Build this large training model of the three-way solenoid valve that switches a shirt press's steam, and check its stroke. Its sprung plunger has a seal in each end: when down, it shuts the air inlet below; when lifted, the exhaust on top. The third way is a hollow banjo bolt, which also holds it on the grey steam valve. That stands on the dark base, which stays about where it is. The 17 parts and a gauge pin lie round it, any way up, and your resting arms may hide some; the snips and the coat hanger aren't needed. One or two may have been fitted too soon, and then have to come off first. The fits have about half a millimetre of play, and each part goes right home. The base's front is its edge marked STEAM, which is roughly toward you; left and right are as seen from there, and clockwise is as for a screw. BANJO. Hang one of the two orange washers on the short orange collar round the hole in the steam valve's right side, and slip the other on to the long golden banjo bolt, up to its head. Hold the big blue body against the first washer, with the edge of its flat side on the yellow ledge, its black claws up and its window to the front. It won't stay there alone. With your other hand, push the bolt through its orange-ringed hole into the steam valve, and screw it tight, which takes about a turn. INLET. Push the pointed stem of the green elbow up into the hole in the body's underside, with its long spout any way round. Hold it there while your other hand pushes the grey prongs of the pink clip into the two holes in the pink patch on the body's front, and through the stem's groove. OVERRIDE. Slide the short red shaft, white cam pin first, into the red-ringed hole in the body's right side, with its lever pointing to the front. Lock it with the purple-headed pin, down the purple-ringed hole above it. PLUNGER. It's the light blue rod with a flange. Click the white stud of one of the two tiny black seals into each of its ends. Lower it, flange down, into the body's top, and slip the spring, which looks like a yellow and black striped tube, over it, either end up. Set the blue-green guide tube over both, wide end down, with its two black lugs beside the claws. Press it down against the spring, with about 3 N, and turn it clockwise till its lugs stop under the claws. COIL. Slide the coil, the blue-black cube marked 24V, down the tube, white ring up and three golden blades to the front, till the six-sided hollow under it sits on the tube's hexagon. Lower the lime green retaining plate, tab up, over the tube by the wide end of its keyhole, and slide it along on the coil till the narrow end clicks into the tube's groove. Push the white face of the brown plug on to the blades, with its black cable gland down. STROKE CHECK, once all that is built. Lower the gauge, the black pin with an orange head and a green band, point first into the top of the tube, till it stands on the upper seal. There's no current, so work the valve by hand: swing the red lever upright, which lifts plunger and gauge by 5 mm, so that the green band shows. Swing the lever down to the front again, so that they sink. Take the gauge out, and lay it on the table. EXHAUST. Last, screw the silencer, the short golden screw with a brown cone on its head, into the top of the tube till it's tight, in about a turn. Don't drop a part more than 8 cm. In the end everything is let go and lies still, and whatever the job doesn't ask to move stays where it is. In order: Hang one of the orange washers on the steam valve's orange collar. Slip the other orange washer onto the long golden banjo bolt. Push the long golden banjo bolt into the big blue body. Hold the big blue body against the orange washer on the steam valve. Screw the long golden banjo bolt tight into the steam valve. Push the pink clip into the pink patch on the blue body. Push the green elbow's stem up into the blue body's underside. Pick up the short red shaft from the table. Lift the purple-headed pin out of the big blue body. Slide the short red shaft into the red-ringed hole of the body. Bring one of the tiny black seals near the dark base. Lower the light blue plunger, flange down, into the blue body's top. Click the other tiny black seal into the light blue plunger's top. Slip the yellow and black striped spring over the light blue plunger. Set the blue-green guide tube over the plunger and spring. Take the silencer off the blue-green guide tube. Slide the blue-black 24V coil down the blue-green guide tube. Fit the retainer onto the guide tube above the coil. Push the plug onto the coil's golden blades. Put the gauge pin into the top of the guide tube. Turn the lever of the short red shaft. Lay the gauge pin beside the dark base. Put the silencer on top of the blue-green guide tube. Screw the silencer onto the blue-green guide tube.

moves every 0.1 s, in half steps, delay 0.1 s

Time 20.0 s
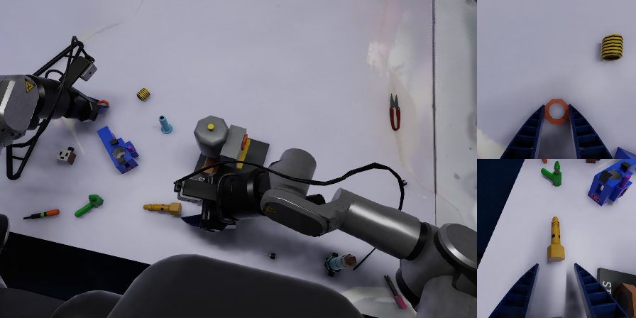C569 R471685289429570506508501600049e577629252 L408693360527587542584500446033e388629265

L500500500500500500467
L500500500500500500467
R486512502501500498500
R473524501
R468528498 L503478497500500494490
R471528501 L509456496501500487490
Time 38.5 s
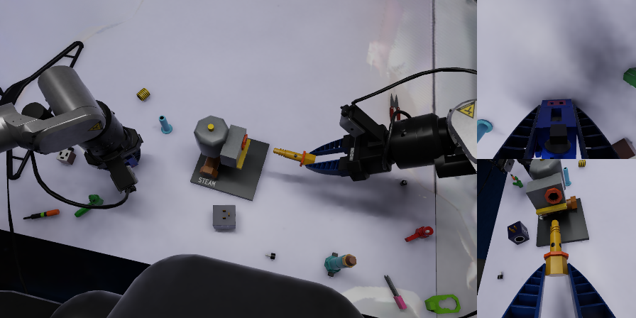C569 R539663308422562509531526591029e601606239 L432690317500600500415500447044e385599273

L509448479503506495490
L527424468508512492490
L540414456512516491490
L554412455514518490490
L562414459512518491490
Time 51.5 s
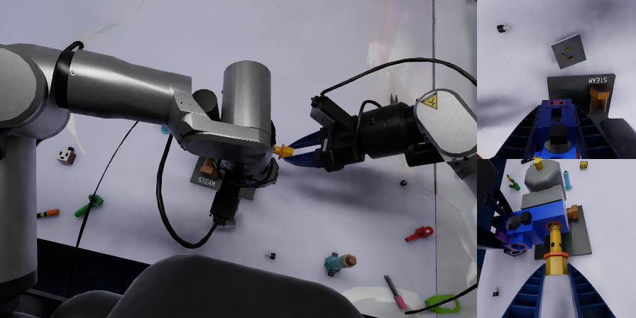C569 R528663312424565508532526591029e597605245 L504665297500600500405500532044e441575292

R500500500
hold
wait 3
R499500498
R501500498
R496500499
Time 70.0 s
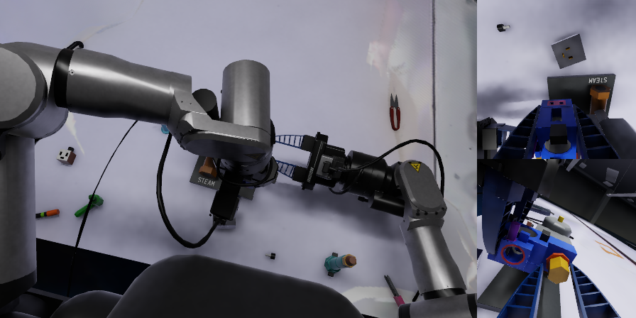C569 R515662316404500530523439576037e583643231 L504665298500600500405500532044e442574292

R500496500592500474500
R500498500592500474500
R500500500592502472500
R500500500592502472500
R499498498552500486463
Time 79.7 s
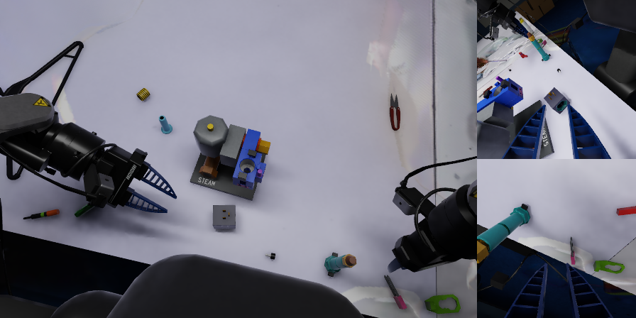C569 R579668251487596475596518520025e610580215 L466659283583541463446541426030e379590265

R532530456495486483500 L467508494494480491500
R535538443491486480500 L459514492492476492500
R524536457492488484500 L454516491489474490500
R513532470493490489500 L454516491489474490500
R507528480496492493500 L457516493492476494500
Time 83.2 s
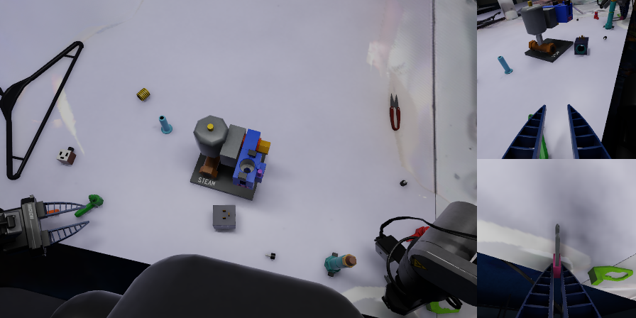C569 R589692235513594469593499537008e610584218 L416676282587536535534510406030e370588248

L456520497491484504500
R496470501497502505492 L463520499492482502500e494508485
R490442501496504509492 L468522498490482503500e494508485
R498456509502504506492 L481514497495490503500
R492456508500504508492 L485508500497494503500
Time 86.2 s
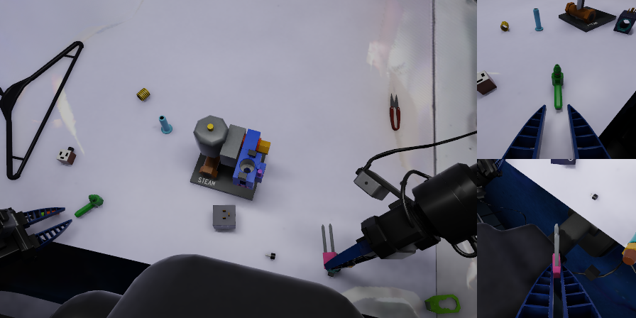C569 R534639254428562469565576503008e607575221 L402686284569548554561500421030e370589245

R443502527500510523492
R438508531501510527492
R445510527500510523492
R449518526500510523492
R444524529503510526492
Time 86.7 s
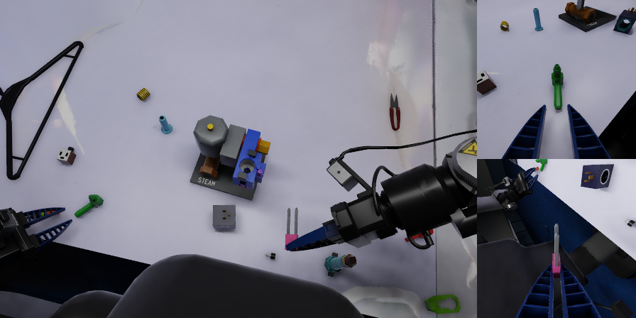C569 R519641261414545477547588499008e606582227 L402686284569548554561500421030e370589245

R451526525500510523492
R455530524500510523492
R452536529503510526492
R455536526502510522492
R461542525502510522492
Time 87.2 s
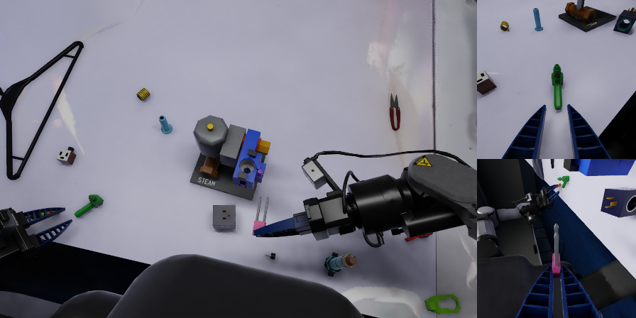C569 R507650268405526485526596497009e604596235 L402686283569548554561500421030e370589245

R463546524502508524492
R466546521500508523492
R477528516500506515492
R486524516501506510492
R488522518503504512492
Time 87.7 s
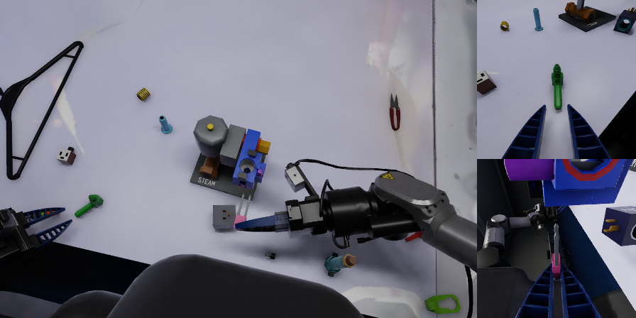C569 R499659273401510491511599498009e599612239 L402686283569548554561500421030e370589245

R489522515501504510492
R491518515502504508492
R493514512502504508492e487534497
R494510510502502506492e489528497
R496508507501502504492
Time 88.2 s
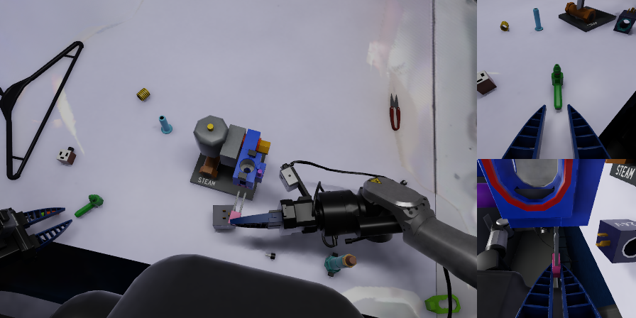C569 R497664275400504494504600499009e596620239 L402686283569548554561500421030e370589245

R496506509501502504492
R496508509502502506492
R496508509502502506492
R498504507
R500500506
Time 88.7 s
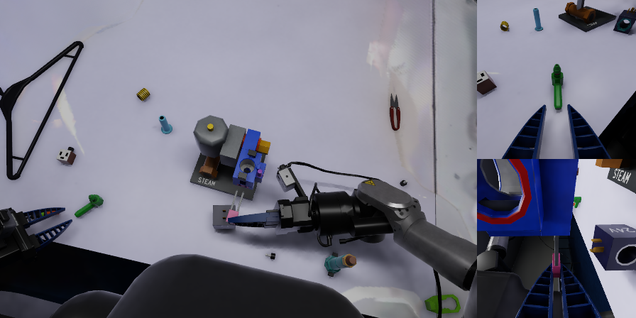C569 R496667276400501495501600500009e593624240 L402686283569548554561500421030e370589245

R501496504
R501496504
R501496504
R501496504
hold
hold
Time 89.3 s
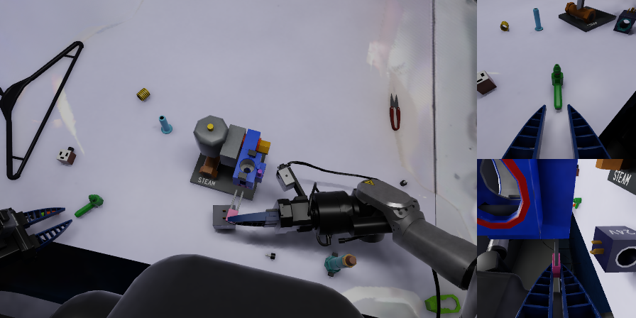C569 R496666277400500495500600500009e593624240 L402686283569548554561500421030e370589245

hold
L513510509
L525518518
L533516524
L529516525
L529516523
L527514524
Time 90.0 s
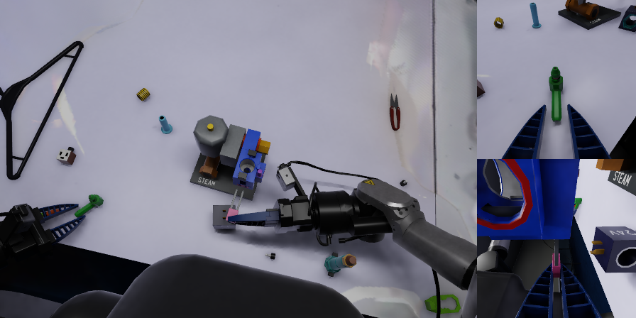C569 R496666277400500495500600500009e593624240 L409692288569549553561500421030e370592246

L519508518
L511502512
L503500505500500500470
L503500503500500500469
L501500502500500500484
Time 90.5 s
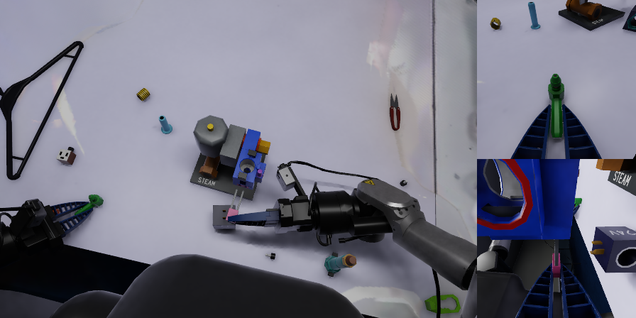C569 R496666277400500495500600500009e593624240 L411693290569548554561500421014e370594247

L501500502501500502486
L501500502501500502486
L498500501500500500486
L506476509506504498490
L517454516510508497490
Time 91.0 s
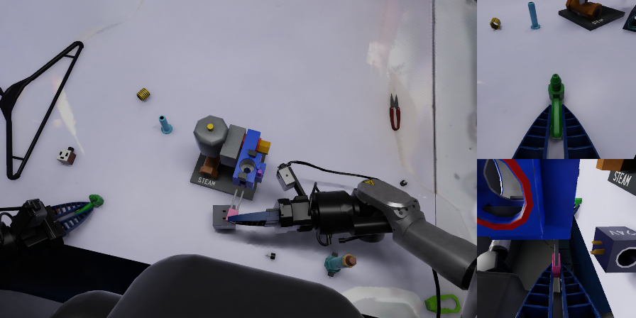C569 R496666277400500495500600500009e593624240 L412692290570548553561500421014e370592247

L545436530519518495490
L567430536525526491490
L574444528519522495490
L570460515512516499490
L570466507508516500490
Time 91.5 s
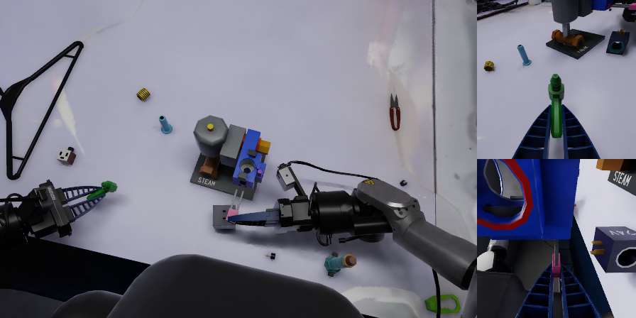C569 R496666277400500495500600500009e593624240 L427679296580539547546511412014e371588248

L543476507506512498490
L546482502502510499490
L562488498501510502490
L576482499502512501490
L548488500502508499490
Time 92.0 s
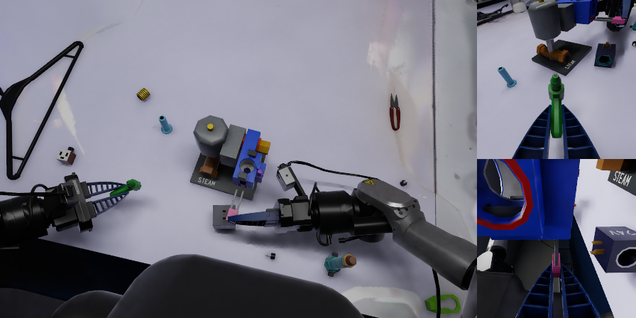C569 R496666277400500495500600500009e593624240 L442675296583539539537512408014e371586249

L549490499500506500490
L564498498497506503490
L578494498496510501490
L551494499498506501490
L552496501498504501490
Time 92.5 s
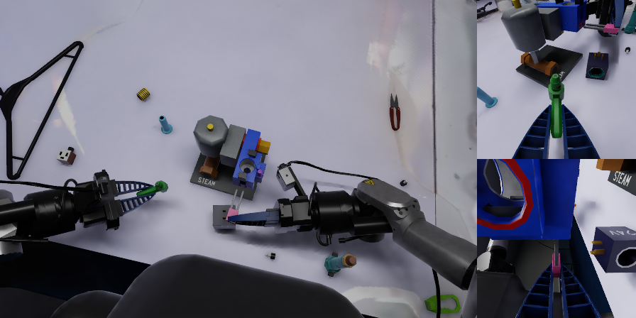C569 R496666277400500495500600500009e593624240 L455675295585542533531511406014e372588252

L564506500496506501490
L579502500496508499490
L550498501
L550498503498504501490e502532506
L562508507495504503490e505548511
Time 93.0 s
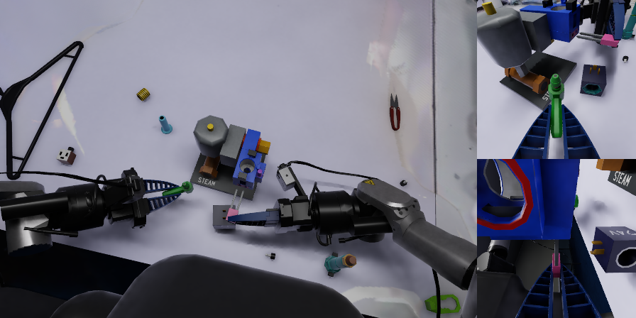C569 R496666277400500495500600500009e593624240 L469678296584546528527508404014e373595256

L576506505494504500490
L551502505
L549504506498504499490
L559512511496504501490
L564506516496504501490
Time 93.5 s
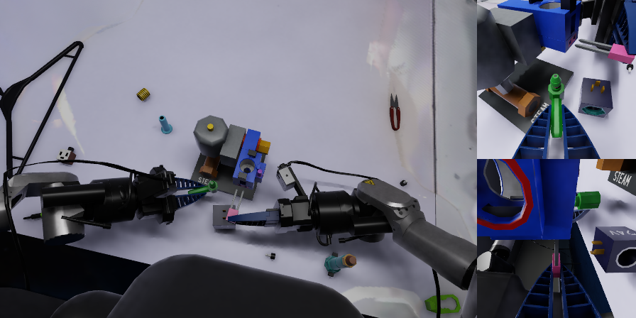C569 R496666277400500495500600500009e593624240 L484681297584549523524503403014e376606259

L549504512
L538500511
L534502510498500499490
L530500511e518514520
L525498508498502501490
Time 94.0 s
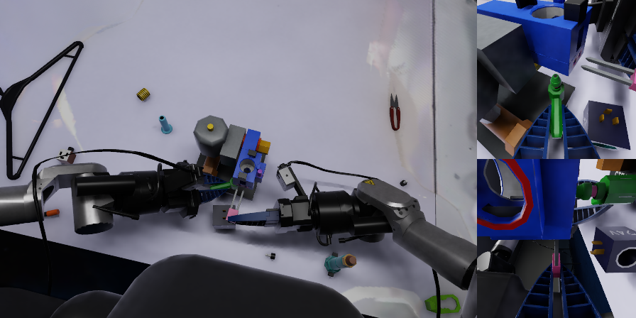C569 R496666277400500495500600500009e593624240 L494682300584549521524501403014e381616264

L520500505
L516498504e508512506
L513500503
L512500505
L512500505
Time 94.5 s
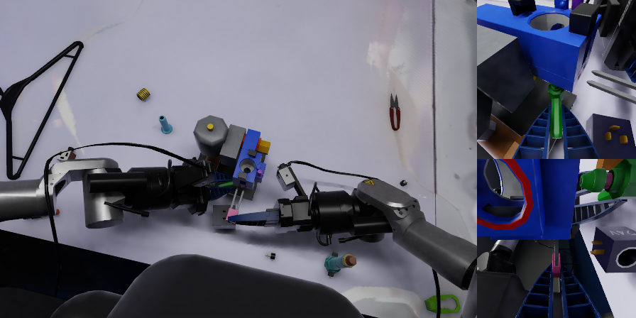C569 R496666277400500495500600500009e593624240 L498683301584550520523501403014e383618267

L514498505500500500490
L509496504
L505496503
hold
hold
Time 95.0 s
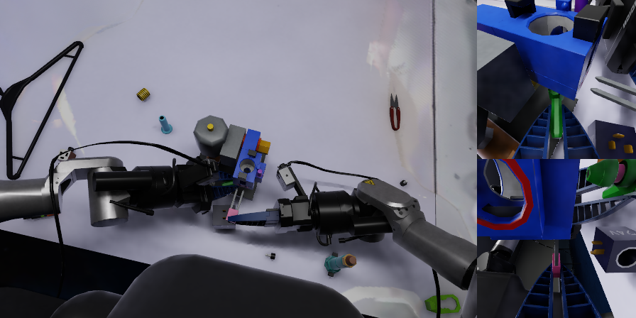C569 R496666277400500495500600500009e593624240 L500683302584550520523501403014e384619267

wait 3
L500492500499500496490
L499488498498500494490
L496492499
L498490499
L499488498
L500488500
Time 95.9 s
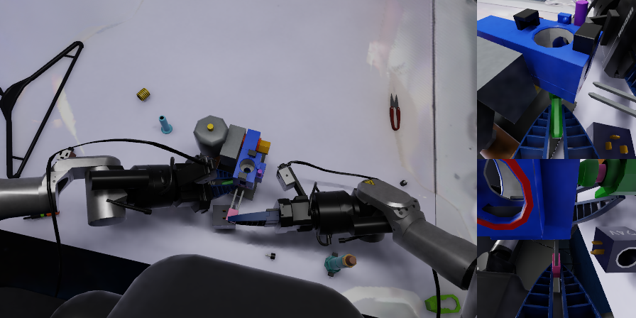C569 R496666277400500495500600500009e593624240 L500680302585548520523500403014e384617267

L500488500
L500488500
L499488498
L499486498
L500486500
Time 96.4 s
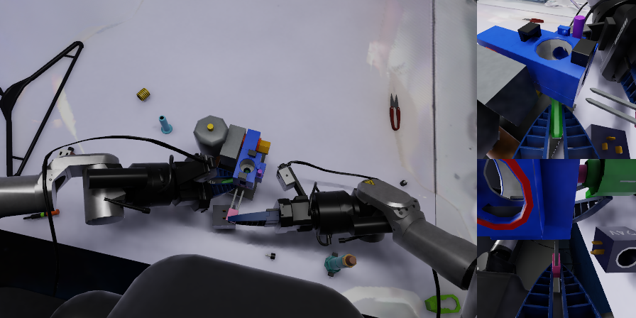C569 R496666277400500495500600500009e593624240 L500677302585548520523500403014e383616267

L500488500
L500486500
L500488500
L500490500
L500494500
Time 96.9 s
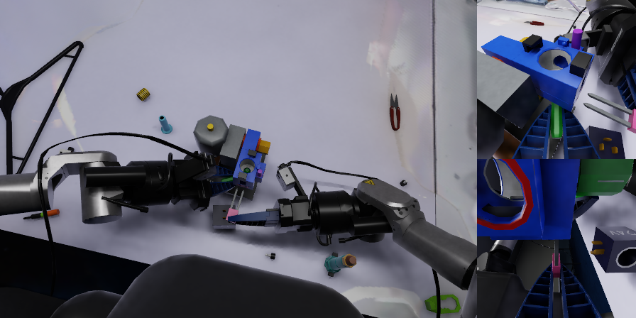C569 R496666277400500495500600500009e593624240 L500674302585548520523499403014e383614267

hold
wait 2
R503500503
R508500508
R506500509
R500500506
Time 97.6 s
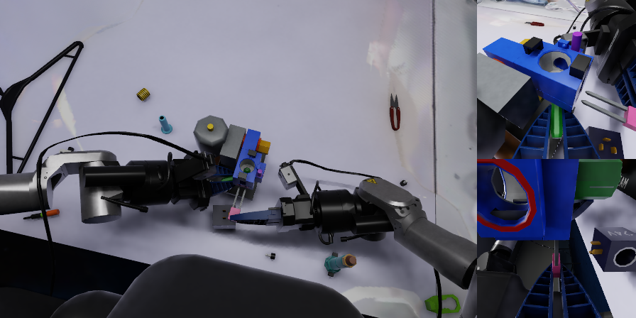C569 R497666278400501495500600500009e593624240 L500674302585548520523499403014e383614267

R497498505
R499498504
R500500506
R500500506
R500500506
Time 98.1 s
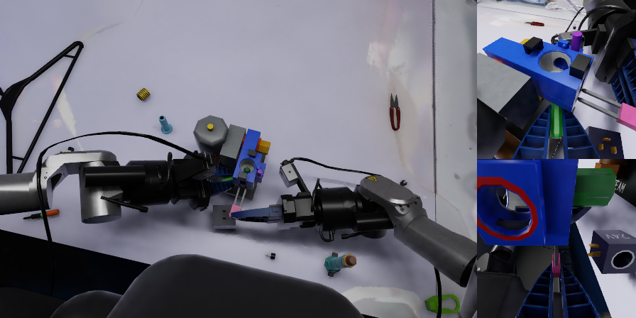C569 R498666279400500495500600500009e592624241 L500674302585548520523499403014e383614267

R500498506
R500500508
R501500512
R504500515
R504500514
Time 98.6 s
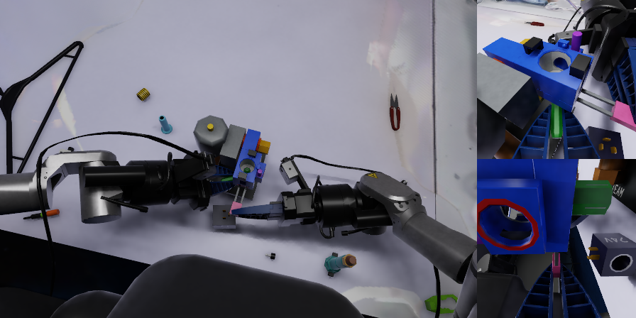C569 R498666281400500495500600500009e591625242 L500674302585548520523499403014e383614267

R502500514
R502500514
R504500514
R504500514
R504500514
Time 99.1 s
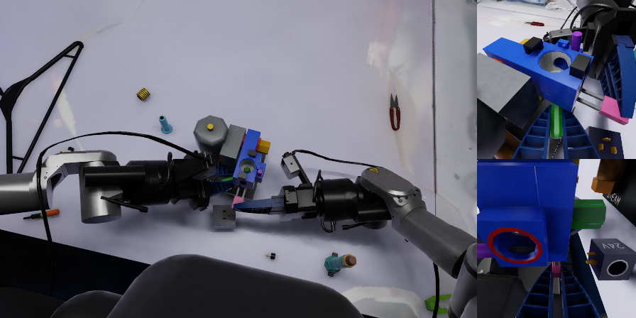C569 R499666284400500495500600500009e589625244 L500674302585548520523499403014e383614267

R502500514
R502500514
R504500515
R504500514
R502500514
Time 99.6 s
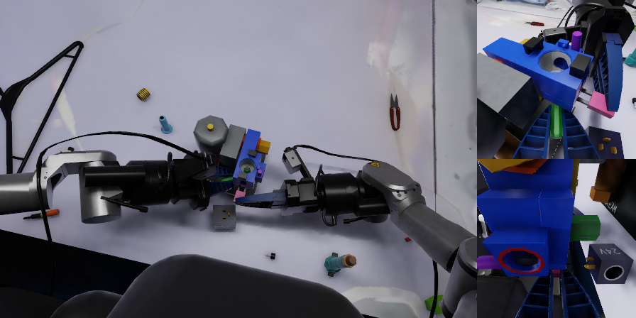C569 R500666287400500495500600500009e588625245 L500674302585548520523499403014e383614267

R502500514
R503500512
R502500508
R500500508
R500500508
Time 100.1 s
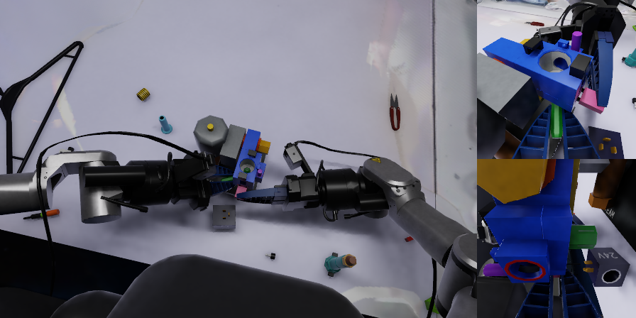C569 R501666289400500495500600500009e586626247 L500674302585548520523499403014e383614267

R500500506
R499500504
R499500504
hold
hold
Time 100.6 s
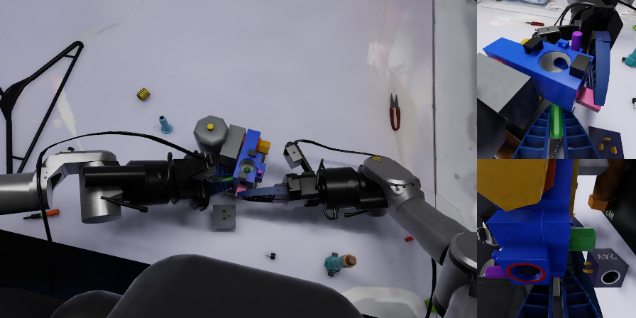C569 R501666290400500494500600500009e585626247 L500674302585548520523499403014e383614267

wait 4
R501500504500502500518 L500500500499500498514
R501500504500502500518 L500500500499500498512
R501500502500500500513 L498502501501500502509
L496508499
hold
hold
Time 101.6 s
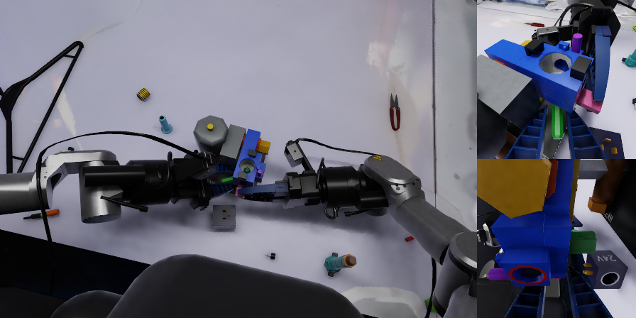C569 R501666291400500495500600500025e586626247 L500674302585548520523500403025e382613267

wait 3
R510502499 L491496498
R523502500 L481490497
R542504503501504498500 L461476492
R559504503505506497500 L445468488
R568504501516514490500 L455458493490496509500
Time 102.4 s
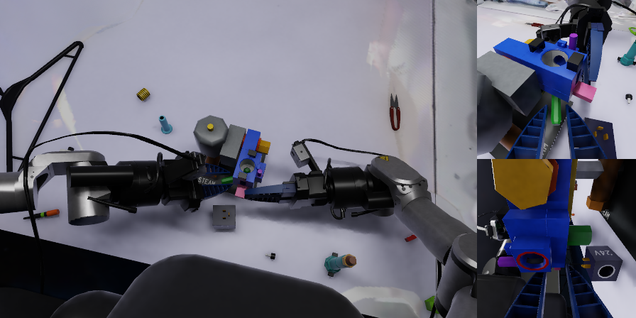C569 R508666290400501496500600502025e589624244 L493670300586548519523499403025e380604266

R569506496527522485500 L473450499480492518500
R573504485527522485510 L494444502482492517500
R573504479521518486510 L502452501481490515500
R559504482516514490505e539482442 L507460502487492512500
R558506483516512490500e531486444 L509462502488494511500
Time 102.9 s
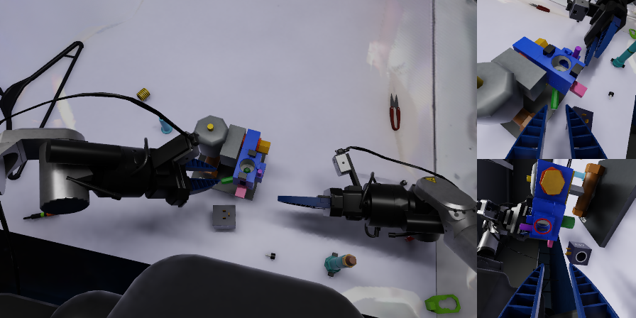C569 R525668287402512514515597521035e602616231 L489660299576563516533484407025e380588267

R565506481520514489500 L510466499487492514500
R574508481519514487500 L516462500487490514500
R545504488509508494500 L513474501493496506500
R543504489509508494500 L513476501495496505500
R558504483516512490500 L513476501488490511500
